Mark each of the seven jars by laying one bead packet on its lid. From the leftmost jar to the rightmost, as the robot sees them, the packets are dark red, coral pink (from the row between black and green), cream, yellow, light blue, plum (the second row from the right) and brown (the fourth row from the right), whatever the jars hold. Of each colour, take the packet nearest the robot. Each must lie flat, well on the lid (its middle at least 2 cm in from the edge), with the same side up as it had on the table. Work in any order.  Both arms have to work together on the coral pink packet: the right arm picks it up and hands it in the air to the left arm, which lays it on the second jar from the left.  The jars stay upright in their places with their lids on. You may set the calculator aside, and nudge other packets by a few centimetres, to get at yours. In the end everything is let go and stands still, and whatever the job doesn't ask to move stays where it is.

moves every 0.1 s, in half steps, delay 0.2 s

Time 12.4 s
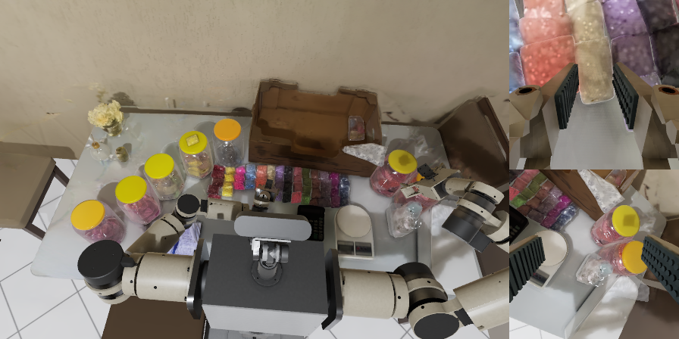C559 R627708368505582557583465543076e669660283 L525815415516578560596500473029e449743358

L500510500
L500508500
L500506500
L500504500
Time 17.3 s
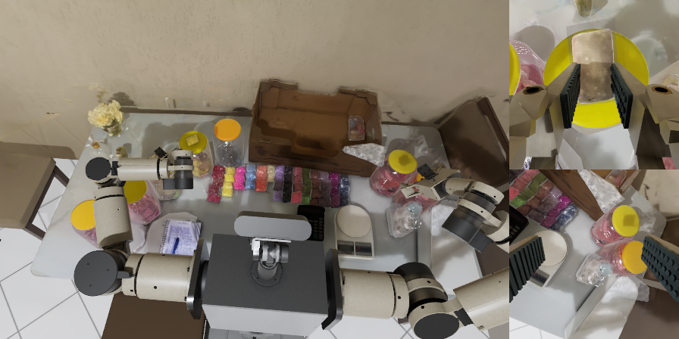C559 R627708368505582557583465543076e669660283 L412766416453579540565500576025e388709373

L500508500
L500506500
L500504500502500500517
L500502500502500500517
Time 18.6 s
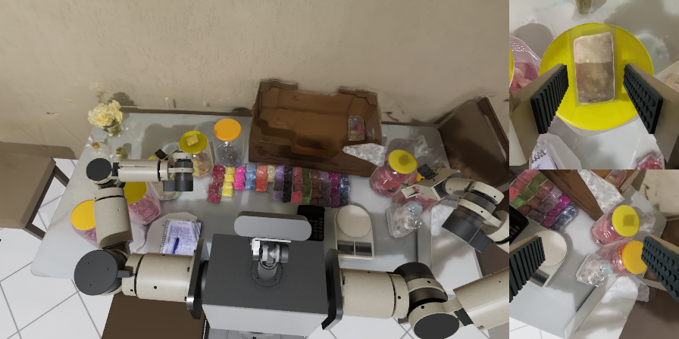C559 R627708368505582557583465543076e669660283 L412767416453579540565500576051e388710373

L500478500
L500478500
L500488500
hold
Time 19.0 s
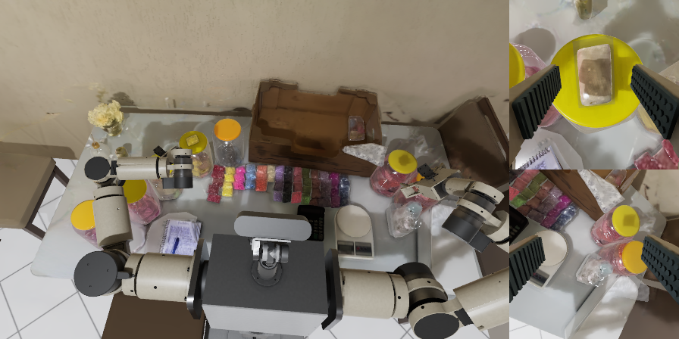C559 R627708368505582557583465543076e669660283 L412762416453579540565500576057e388708372

hold
hold
L540496493496516498500e514494503
L608488475490548497500e537482505
L614488469490552497500e539482505
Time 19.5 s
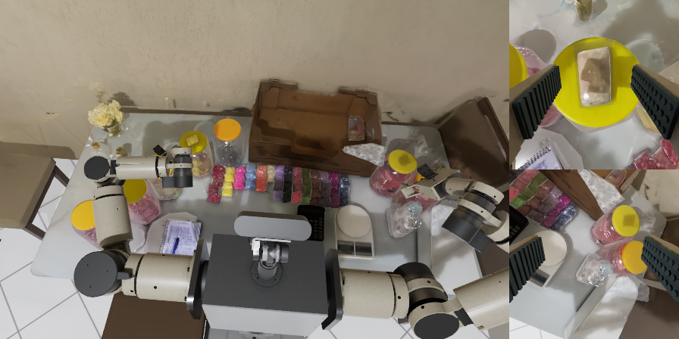C559 R627708368505582557583465543076e669660283 L414761416454579541567500575057e389706372

L551494484496524498500e518492503
L508498497
hold
hold
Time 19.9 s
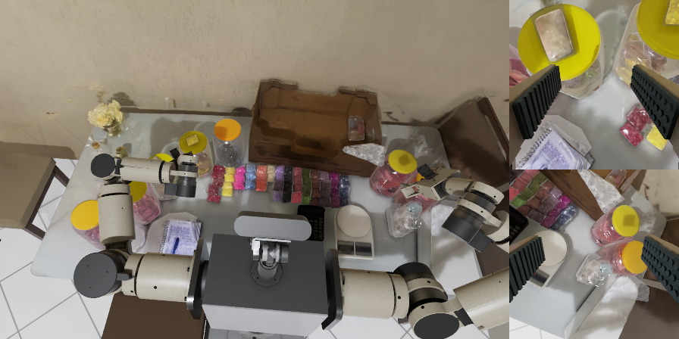C559 R627708368505582557583465543076e669660283 L430759412467582547583502555057e394704373

hold
L508512501498504500500e504504502
L528546502488516499500e504518504
L550586500478530498500e505536508
L568614495474542496500e505550508
L577630486471550494500e505558508
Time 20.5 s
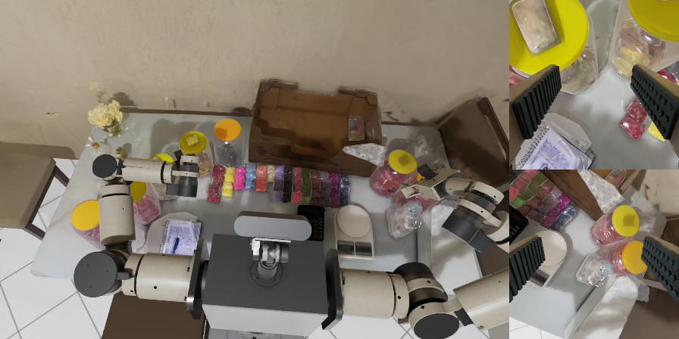C559 R627708368505582557583465543076e669660283 L435767412472585544589505546057e395707374

L578636478471552492500e504560504
L574628472475550492500e504558502
L564608469481546491500e502554500
L548584470487536491500e500542498
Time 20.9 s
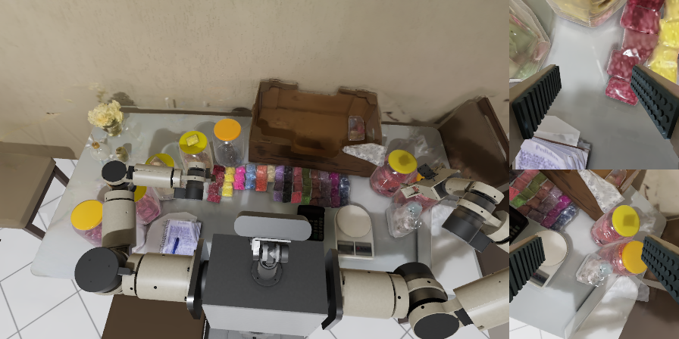C559 R627708368505582557583465543076e669660283 L455799408495595530600505502057e396720375

L527550482492520495500e500524498
L508516493496506498500e502510500
hold
hold
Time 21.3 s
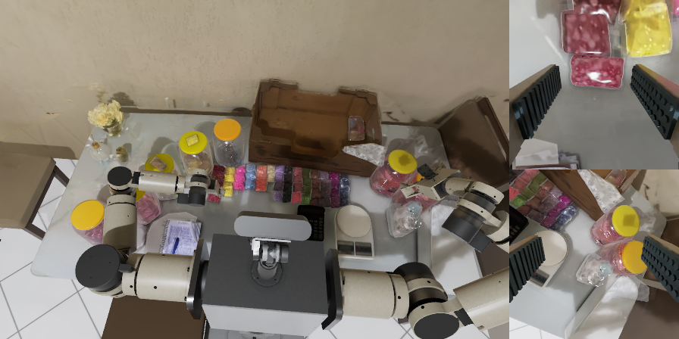C559 R627708368505582557583465543076e669660283 L462810404504597524599500484057e396727375

hold
hold
L500510500500502500512
L500518502502506502512
L500520502502506502508
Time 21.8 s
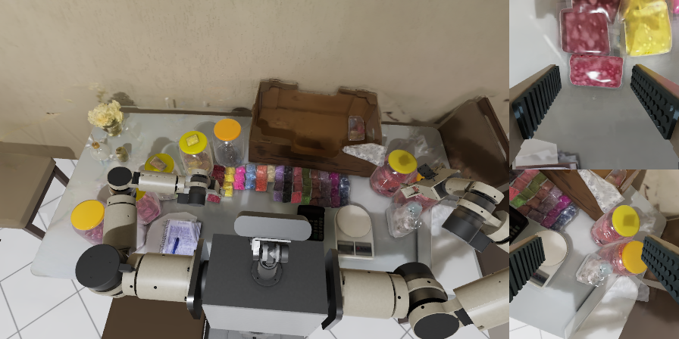C559 R627708368505582557583465543076e669660283 L462811404504597524599500483061e396728374

L502522500500506500500
L500522500
L500520500
L500520500
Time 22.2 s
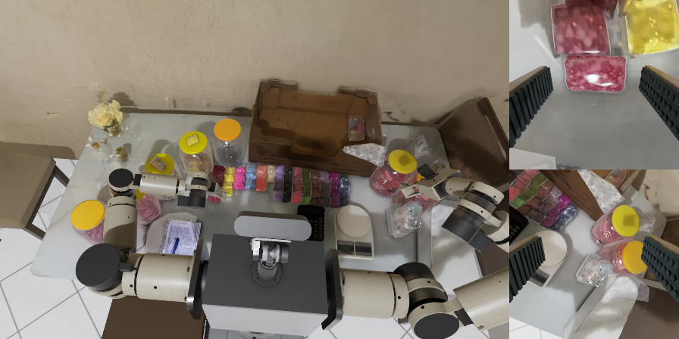C559 R627708368505582557583465543076e669660283 L463816404505597524598500479068e396730374

L500520500
L500512500
L500508500
L500510500
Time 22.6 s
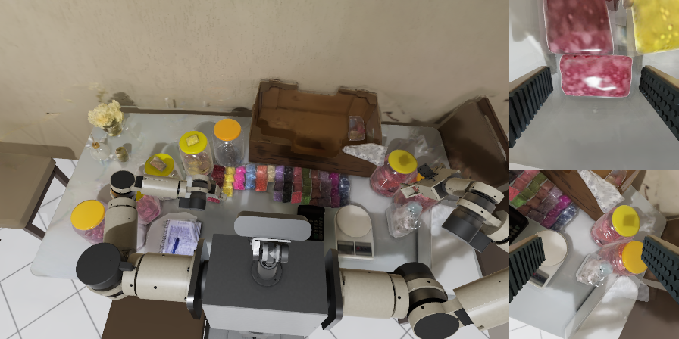C559 R627708368505582557583465543076e669660283 L463819404505597524598500479068e396732374

L500506498500500500460
L500502500500500500460
L500500500500500500460
L498500500500500500460
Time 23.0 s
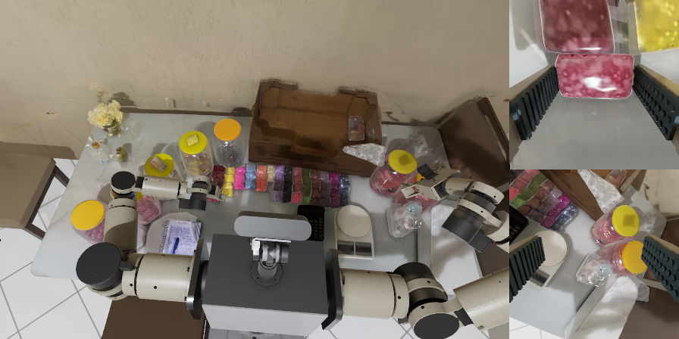C559 R627708368505582557583465543076e669660283 L463820404505597524598500479055e396733374

L498498500500500500460
L500500500500500500460
L500490500
L500478500
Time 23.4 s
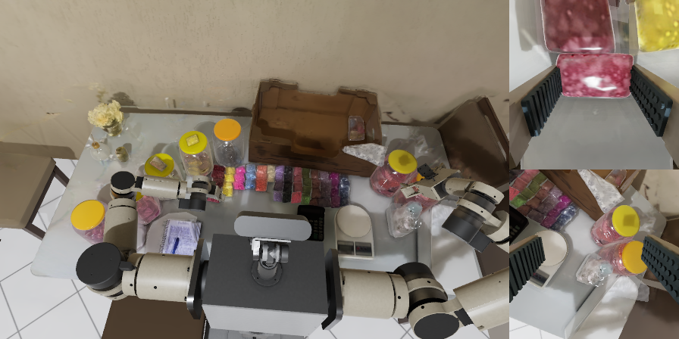C559 R627708368505582557583465543076e669660283 L462820404505597524598500479052e396733374

L500474500
L500476500
L502476502
L502474502
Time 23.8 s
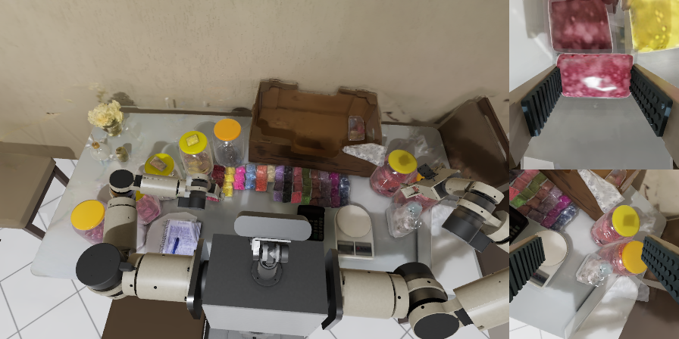C559 R627708368505582557583465543076e669660283 L462816404505597524598500479052e396730374

L500486500
hold
hold
hold
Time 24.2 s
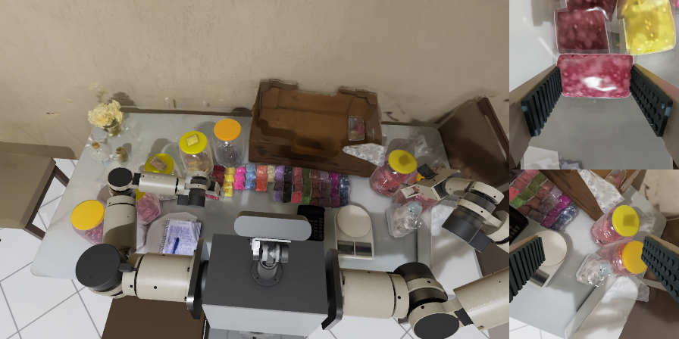C559 R627708368505582557583465543076e669660283 L463812404505597524598500479052e395728374

L490488501498500500490e488494499
L464454499494500496490e455482493
L435412491489504491490e416470483
L414380481489510487490e389462469
L403360467495516484490e376462450
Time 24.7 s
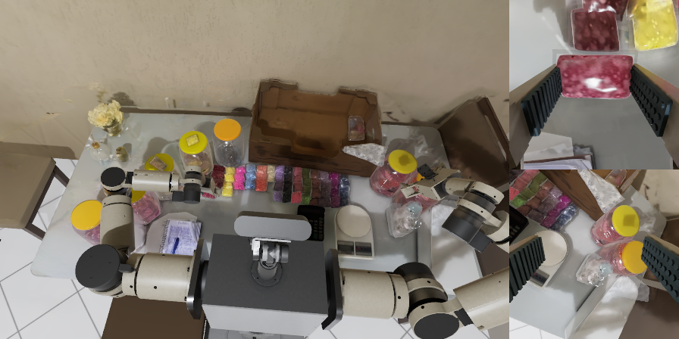C559 R627708368505582557583465543076e669660283 L454802402508598519597496478052e385724371

L400356452501522482490e374468434
L403368439507526483490e384478423
L415392436511528489490e406486423
L433422445513524493490e433494435
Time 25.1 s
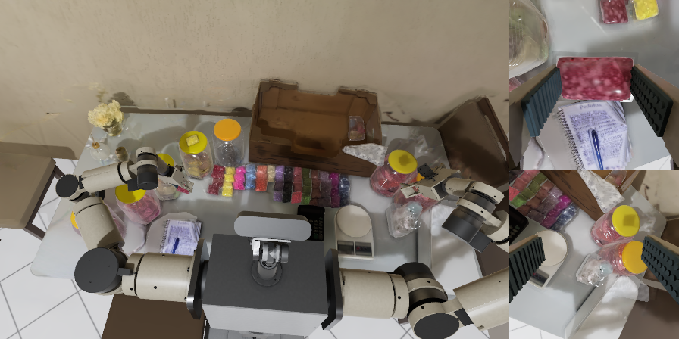C559 R627708368505582557583465543076e669660283 L435775393521597514592485464052e363718361

L461456467510514495490e461502459
L487486489e487502485
hold
hold
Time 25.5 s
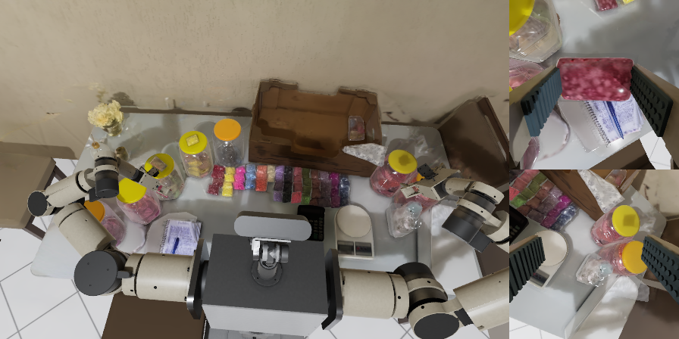C559 R627708368505582557583465543076e669660283 L423761383528594517585484450052e349717350

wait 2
L482498503502498500490e491506491
L434494507504494502490e471520464
L376494504504490506490e451536434
L329498489505488508490e440546404
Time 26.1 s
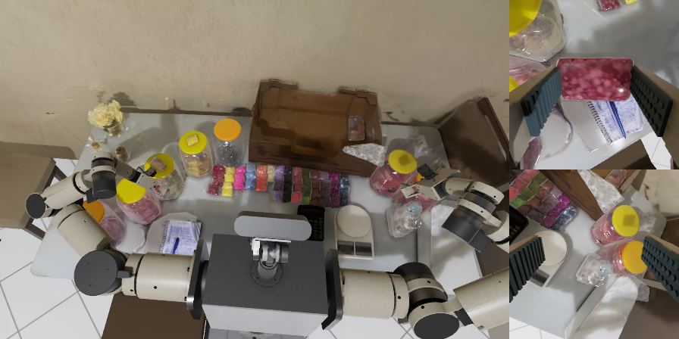C559 R627708368505582557583465543076e669660283 L416760384527594520586486451052e345720344

L304500461503484512490e440546380
L302502429501482514490e452538373
L324502409497484514490e466530376
L367502410495488512490e480516401
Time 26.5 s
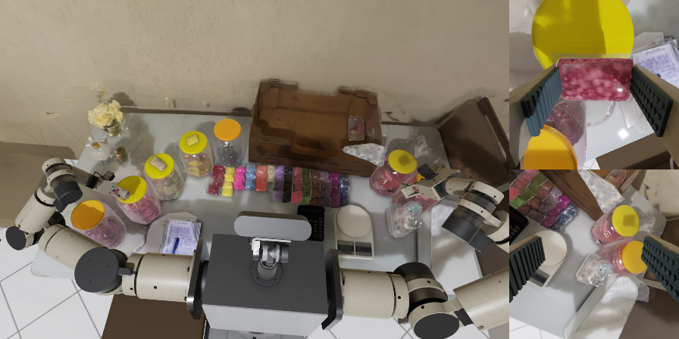C559 R627708368505582557583465543076e669660283 L374760375516596524591495460052e335727323

L423498442498492506490e491510439
L474500478e498502478
L496500496
L500500500
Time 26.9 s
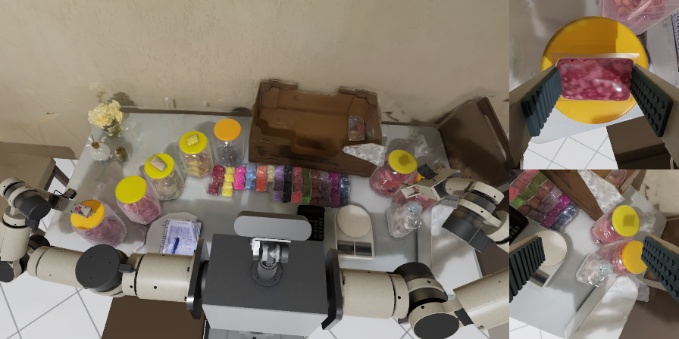C559 R627708368505582557583465543076e669660283 L356760362508597523594500466052e332731307

hold
hold
L500510500
L500520500
L500514498
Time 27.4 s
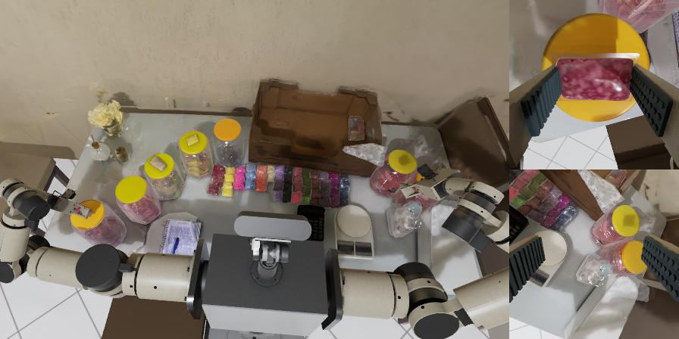C559 R627708368505582557583465543076e669660283 L356761362509597523594500466052e331731306

L500512498
L500516500
L498514498
L498508498
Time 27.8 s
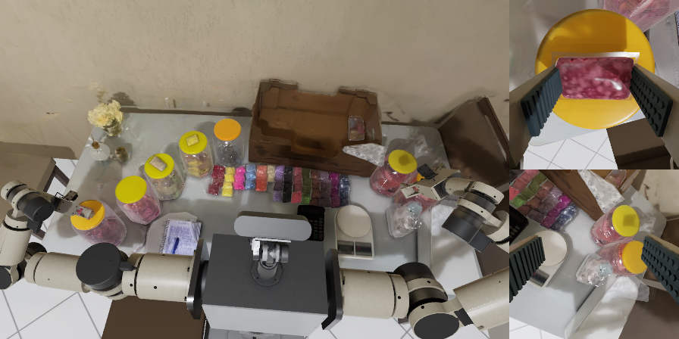C559 R627708368505582557583465543076e669660283 L356764362509597523594500466052e331731302

L500506500
L500504500498502500514
L500502498498502500513
L500500500500500500511
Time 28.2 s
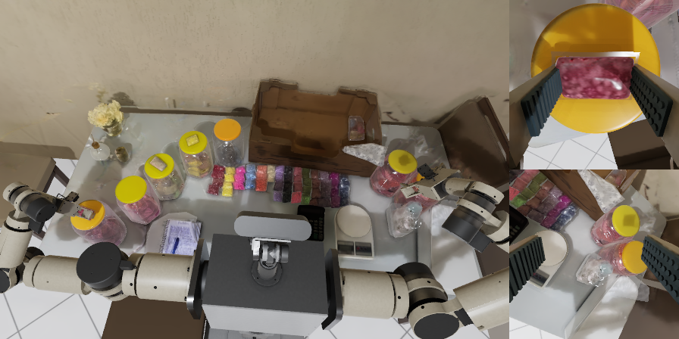C559 R627708368505582557583465543076e669660283 L356766362509597523594500466053e331730300

hold
hold
hold
hold
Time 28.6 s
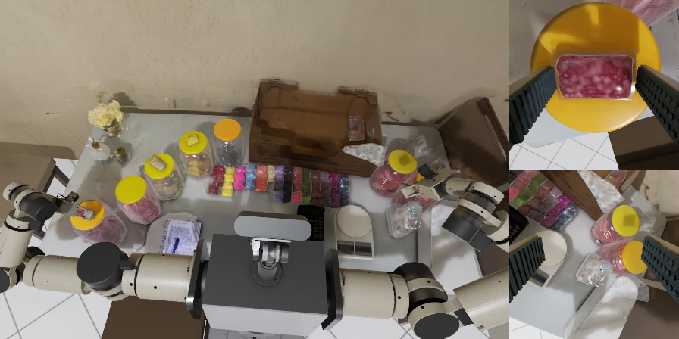C559 R627708368505582557583465543076e669660283 L356766362509597522594500465064e331730302

L500490500
L500480500
L502478502
L502478502
L500476502
L500476502
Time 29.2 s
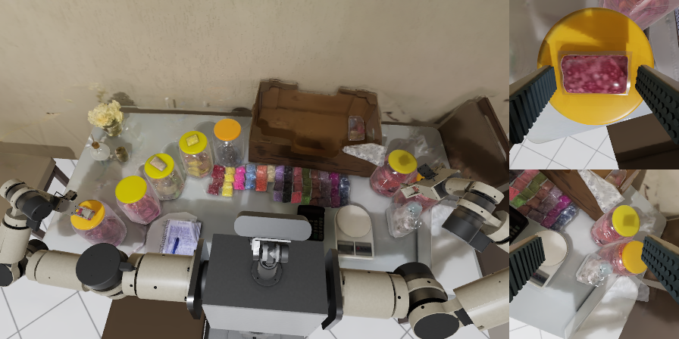C559 R627708368505582557583465543076e669660283 L355762362508597522594500465064e331731305

L502488502
hold
hold
hold
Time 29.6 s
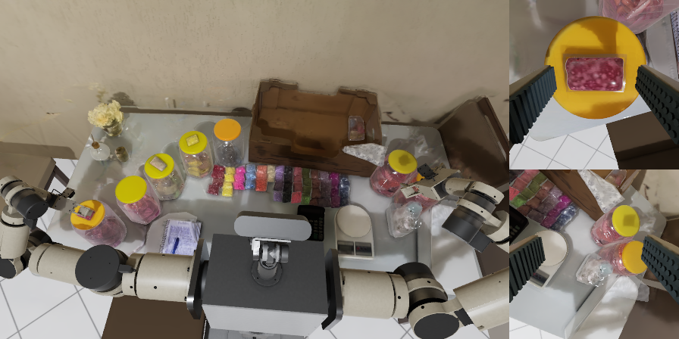C559 R627708368505582557583465543076e669660283 L356758362509597522594500465064e332731311

L557476538520528498500e504500528
L669428585556578498500e514500577
L686420568558584499500e519496583
L584464521524538500500e509496537
L512494503504506500500
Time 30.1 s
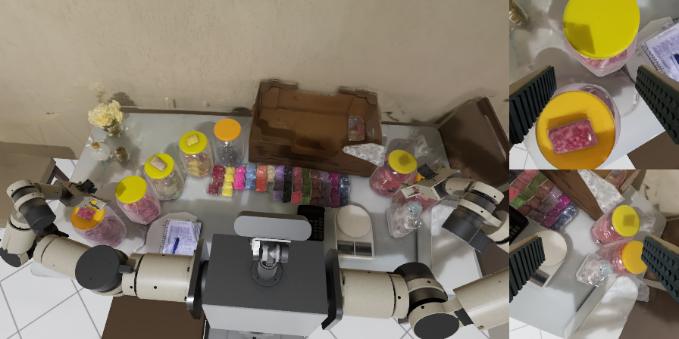C559 R627708368505582557583465543076e669660283 L383747374525587544571515431064e333731319

hold
hold
hold
hold
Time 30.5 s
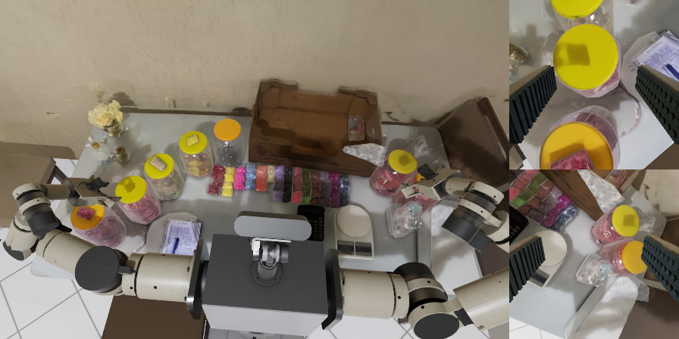C559 R627708368505582557583465543076e669660283 L385746374526586545569516429064e334731323

L510500505498504498500e503498508
L538502519496512494500e508496525
L571504537491522487500e518494547
L604510552486530481500e527494564
L631516564484534477500e540494581
L652526570482536475500e555496592
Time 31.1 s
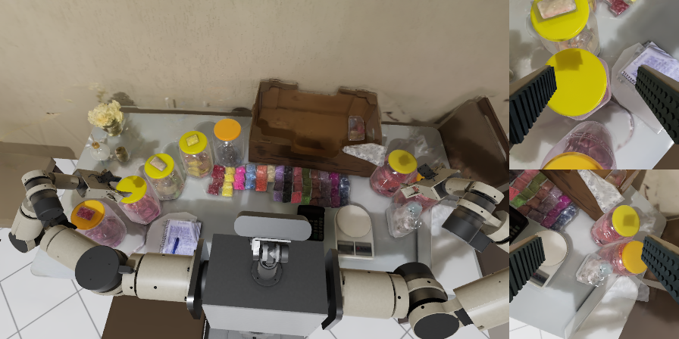C559 R627708368505582557583465543076e669660283 L400747382541585534557505418064e339730333

L668542575482534475500e570500597
L679562578484530479500e586506598
L683582576487526483500e602512594
L680604570491520489500e613518583
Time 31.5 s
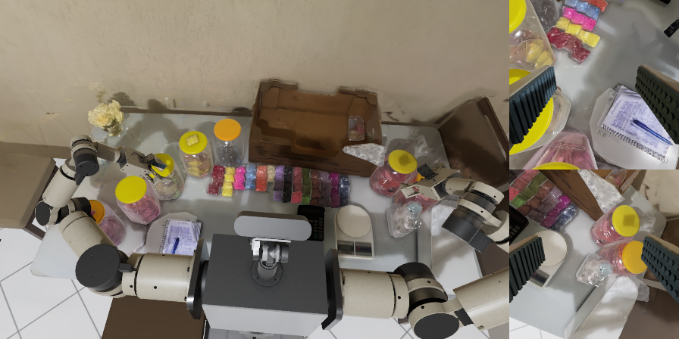C559 R627708368505582557583465543076e669660283 L432754397561579513536487408064e351730350

L673622561498516494500e620522569
L660630550506514498500e621524555
L641630539512514503500e619526539
L620622527515512507500e614524527
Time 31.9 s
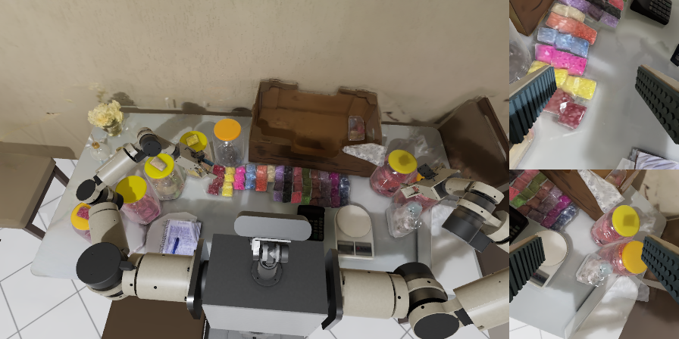C559 R627708368505582557583465543076e669660283 L476781415568573501520483404064e379735368

L602604518517510507500e599522514
L579584514517510507500e583518506
L557558508514508505500e562514501
L530532502508506503500e532508499
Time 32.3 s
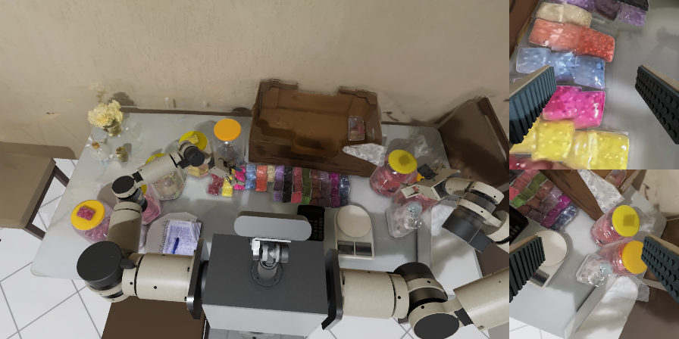C559 R627708368505582557583465543076e669660283 L497802420565576504513495401064e398739373

L510512499e512502499
hold
hold
hold
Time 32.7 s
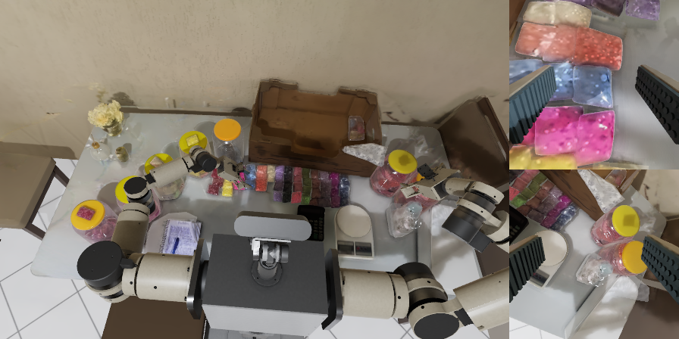C559 R627708368505582557583465543076e669660283 L503808421564577506509500400064e406741373

hold
L500510500500502498483
L500520502500502498483
L502522502500502500489
L502520500500504500500
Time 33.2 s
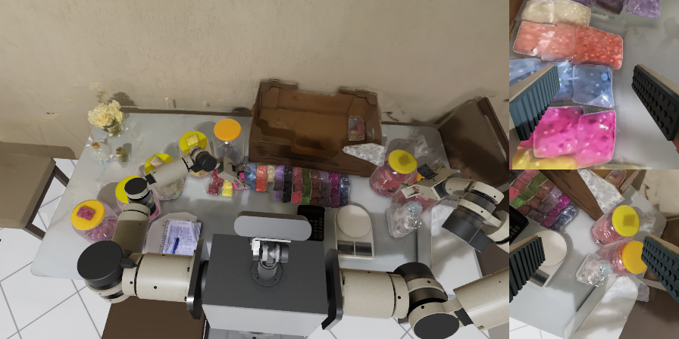C559 R627708368505582557583465543076e669660283 L503810421564576506509500400054e407741372

L502520500
L502522500
L500512498
L500508500
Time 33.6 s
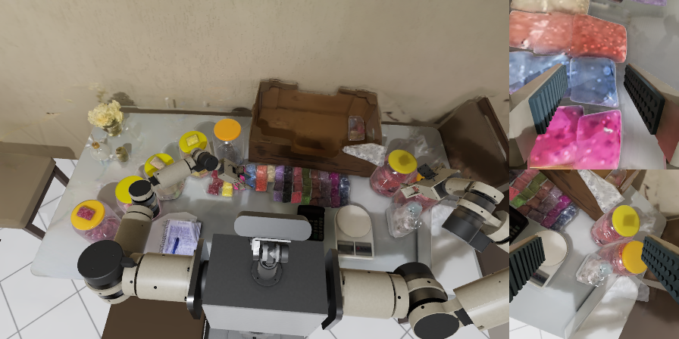C559 R627708368505582557583465543076e669660283 L503815421564576504507500400047e409744371

L500510500
L500508500
L500506500
hold
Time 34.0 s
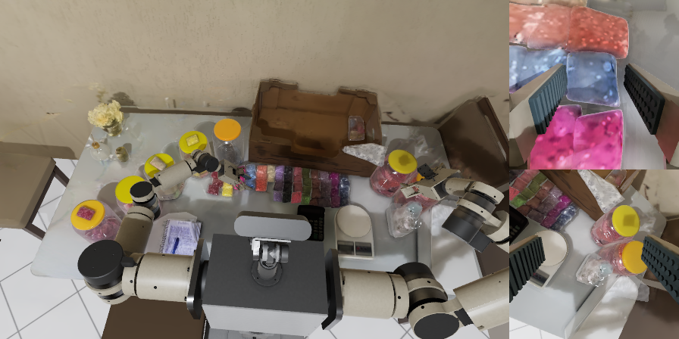C559 R627708368505582557583465543076e669660283 L503817421564576504507500400047e410745371

L500502500
L500502500500500500460
L500502500500500500460
L500502500500500500465
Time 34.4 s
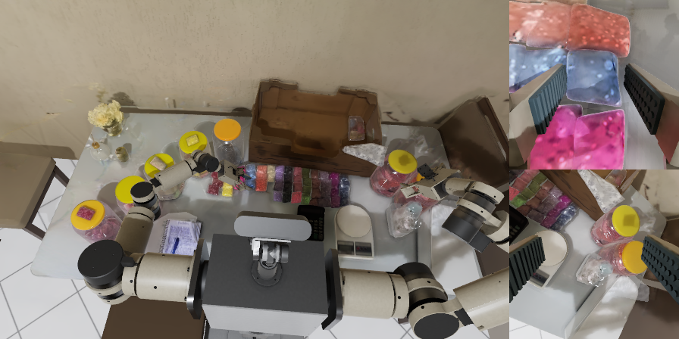C559 R627708368505582557583465543076e669660283 L503817421565576505507500400036e410745371

L500500498500500500465
L500500498500500500465
L500490500
L500480500
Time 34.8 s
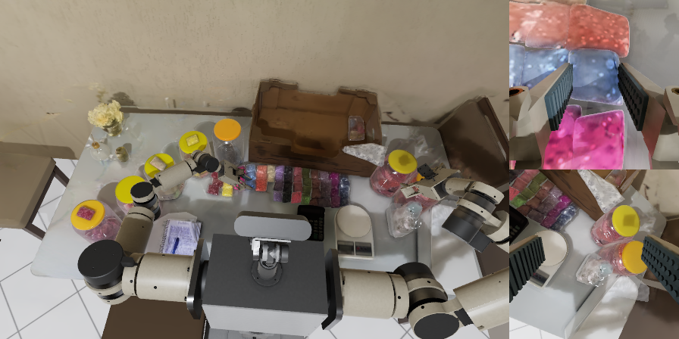C559 R627708368505582557583465543076e669660283 L504817421565576504507500400037e410745371

L500474502
L500474502
L500474500
L500474500
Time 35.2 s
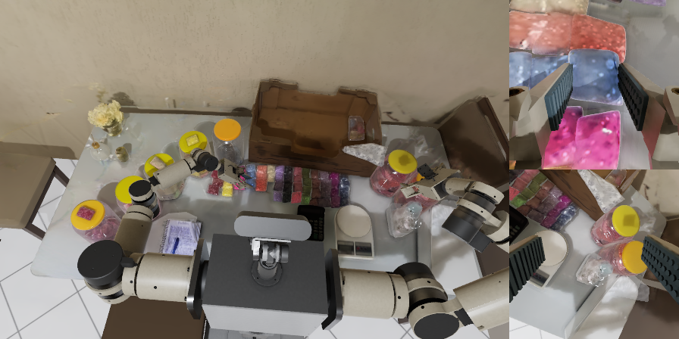C559 R627708368505582557583465543076e669660283 L503813421564576504507500400037e409743372

L500486500
hold
hold
hold
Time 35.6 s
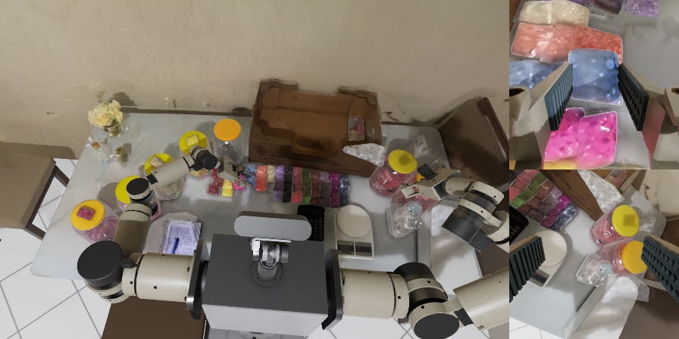C559 R627708368505582557583465543076e669660283 L503810421564576504507500400037e408740373

L502478506500498502490e504486504
L512428521505496510490e519448513
L521372534511494517490e537406517
L519338537516490521490e545382511
L513332533520484521490e542378501
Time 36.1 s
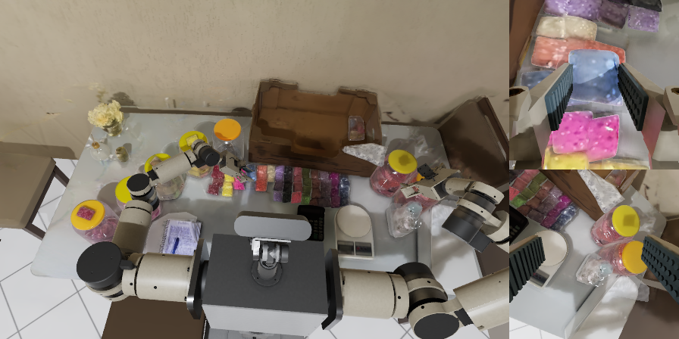C559 R627708368505582557583465543076e669660283 L506794425558581509510504401036e412730374

L506354524520484519490e533394491
L501408512515490511490e523434490
L502464506506496504490e506476496
L500494500
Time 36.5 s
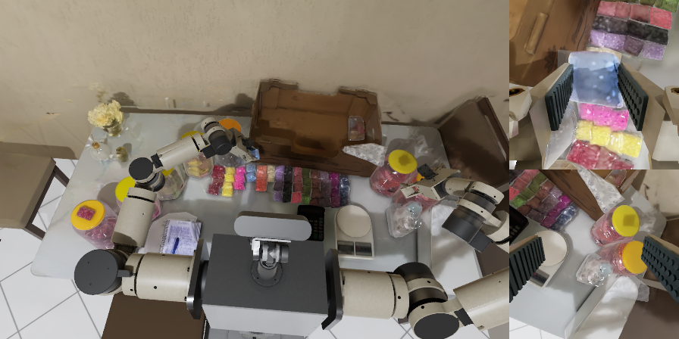C559 R627708368505582557583465543076e669660283 L507765430545585525519518404036e419710374

hold
hold
hold
L451482570495470484490e468510506
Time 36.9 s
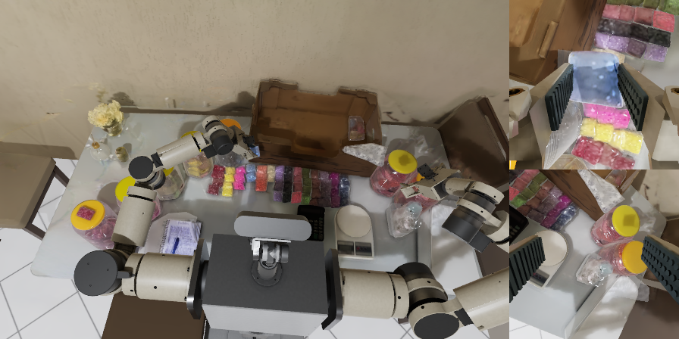C559 R627708368505582557583465543076e669660283 L507764430545586525519519404036e417709374

L339458691487414457490e415530513
L301466694484406455490e408534509
L398492582492458481490e458516503
L485502511498494496490
L500500498
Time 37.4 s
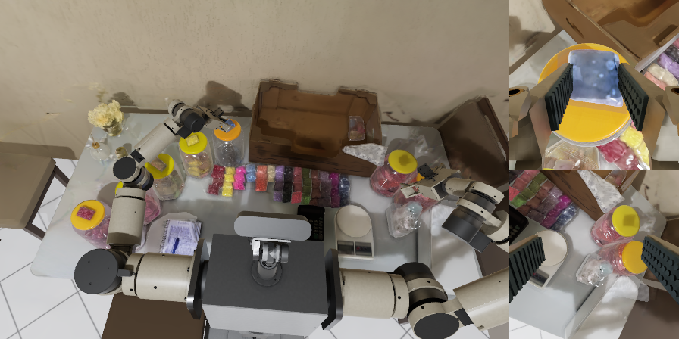C559 R627708368505582557583465543076e669660283 L478758461548577543567500426036e407713375

hold
hold
hold
hold
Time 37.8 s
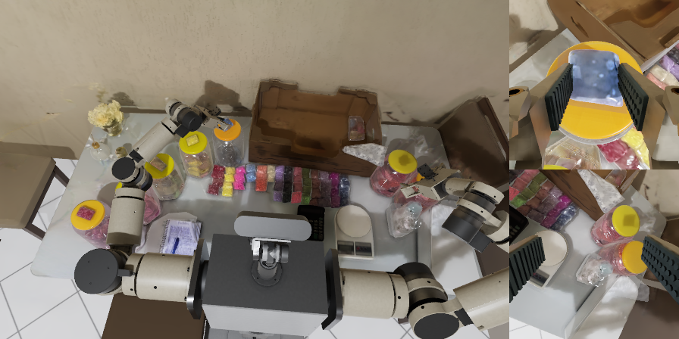C559 R627708368505582557583465543076e669660283 L478758461548577543567500426036e406714375

L500510500
L500520500502502502490
L500514500
L500512500
L500516500
L498514500
